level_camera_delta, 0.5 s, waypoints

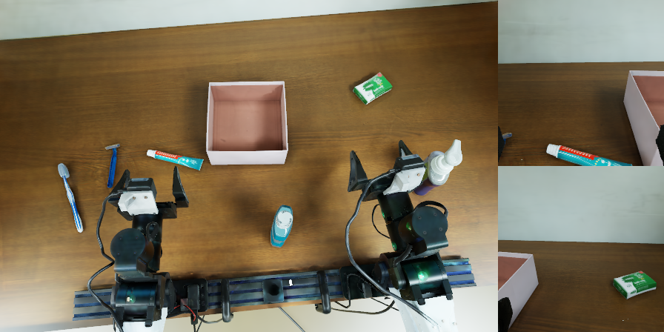R 249 673 269, -18 3 98, 98 0 18, 98. L -210 692 233, -5 10 99, 100 -1 5, 98. Camera 865, -1 94 33, 100 1 0

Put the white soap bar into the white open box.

R510502559466514521495 L499498500499500501500
